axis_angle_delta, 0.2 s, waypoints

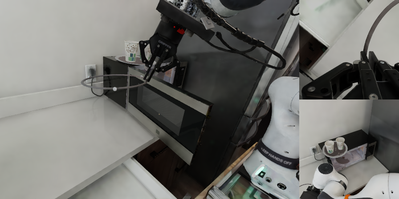R 313 405 369, 13 32 -94, 56 75 34, 9. Camera -18 664 489, 70 -58 -42, -59 -80 12

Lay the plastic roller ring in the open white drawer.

position: -4.6 5.4 -1.4; rotation: -0.59 0.04 0.80 6.2; gripper: 0.0
